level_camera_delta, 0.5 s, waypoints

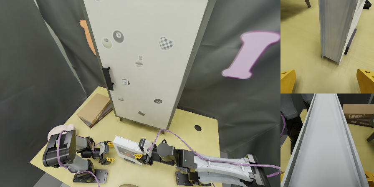R -18 665 202, -87 37 31, 34 1 94, 41. L -190 849 247, 93 36 13, 15 -4 -99, 79. Camera 889, -1 73 68, 100 1 0

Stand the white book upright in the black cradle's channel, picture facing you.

R495487501501500505549 L500500500500500500501
